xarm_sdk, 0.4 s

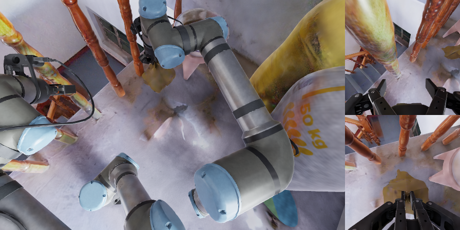R 549 34 375, 20 4 -98, 54 -84 7, 15. L 378 369 444, 49 0 -87, 1 -100 0, 88. Camera 71 5 992, 33 -6 -94, -6 -100 5
right.set_servo_cartesian([549.4, 33.7, 375.3, 175.8, -11.1, 33.4])
right.set_gripper_position(148)
left.set_servo_cartesian([378.0, 368.5, 443.7, 179.8, -29.6, 0.8])
left.set_gripper_position(850)

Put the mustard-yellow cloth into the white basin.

right.set_servo_cartesian([565.6, -0.1, 491.0, 173.3, -14.5, 31.6])
right.set_gripper_position(4)
